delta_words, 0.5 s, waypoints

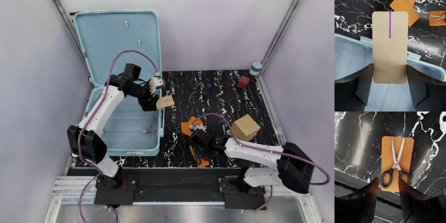R 127 903 335, -23 89 39, 92 7 39, 37. L -93 715 522, 66 72 20, 29 0 -96, 62. Camera 958, -3 83 55, 100 4 0

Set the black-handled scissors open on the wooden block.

R right 9 down 11 near 4 tipnear 1 tipright 2 close 1 L left 1 down 1 near 5 tipnear 1 close 41
